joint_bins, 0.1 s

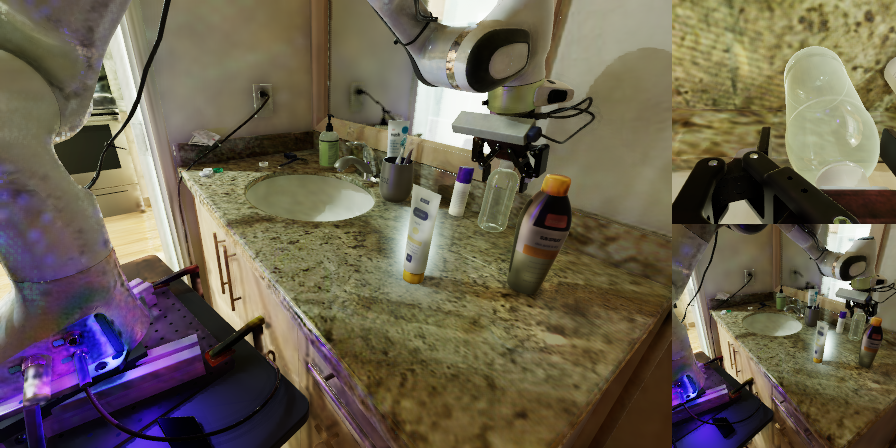R joints -33 38 10 -86 -3 139 -14, 707 -328 103, 26 -5 -96, 20 98 0, 80. Camera -17 -506 327, 66 61 -45, 68 -73 2

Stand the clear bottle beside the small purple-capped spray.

128 127 128 127 128 127 128 232
